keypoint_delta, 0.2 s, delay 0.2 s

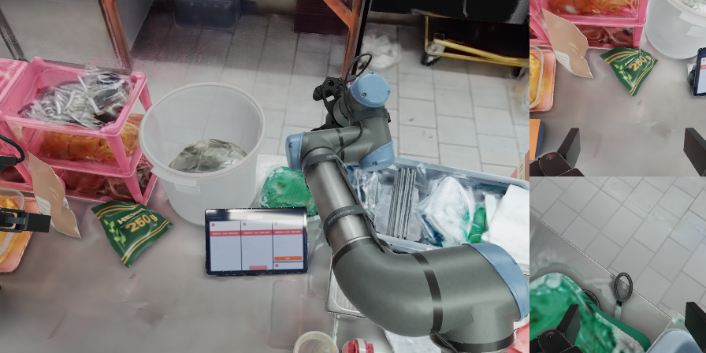R 158 990 842, -20 91 36, 87 0 49, 88. L -405 708 419, 7 89 45, 99 -2 -12, 88. Camera 1121, 0 81 59, 100 0 0

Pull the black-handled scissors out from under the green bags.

R493521511520502507483502486
